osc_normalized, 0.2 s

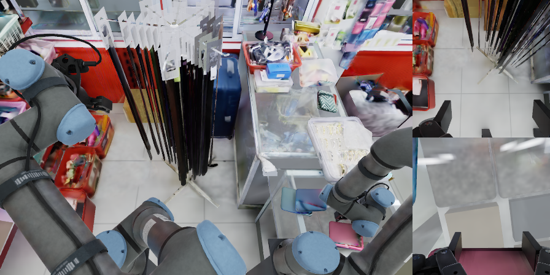R 205 -657 13, 1 0 -100, -15 -99 0, 67. L 371 365 614, 45 -2 -89, 0 -100 2, 87. Camera -134 36 1196, 57 -2 -82, -1 -100 2

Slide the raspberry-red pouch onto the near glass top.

[-0.158, 0.031, 0.000, 0.004, -0.003, 0.057, -0.54, 0.000, 0.000, 0.000, 0.000, 0.000, 0.000, -0.99]
